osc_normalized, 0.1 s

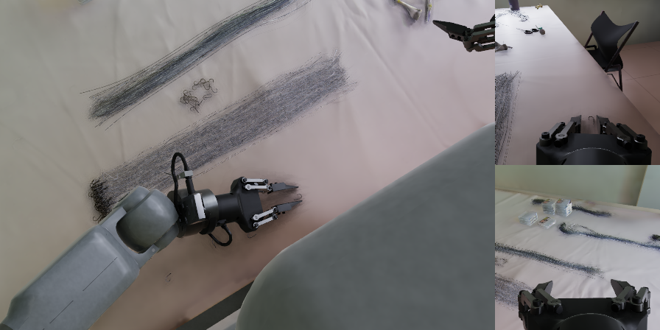R 299 -454 226, 76 29 -58, 37 -93 1, 89. L 189 -125 8, -26 -84 -48, -95 30 -1, 25. Camera 116 17 1091, 15 -9 -98, -52 -85 0

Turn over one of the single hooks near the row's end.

[0.000, 0.000, 0.000, 0.000, 0.000, 0.000, -1.00, 0.000, 0.000, 0.000, 0.000, 0.000, 0.000, 0.86]
